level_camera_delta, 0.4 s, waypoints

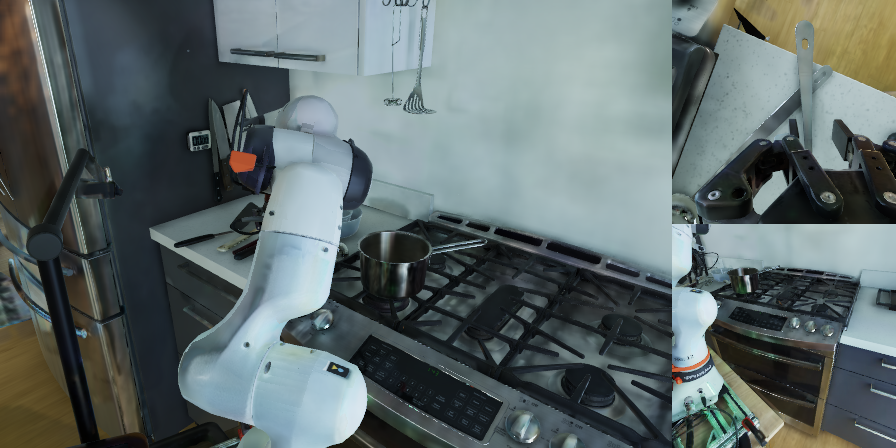R -165 563 1128, -12 97 -23, -94 -4 34, 38. Camera 645, 0 41 91, 100 0 0

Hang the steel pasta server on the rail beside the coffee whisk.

R496502502500499496501
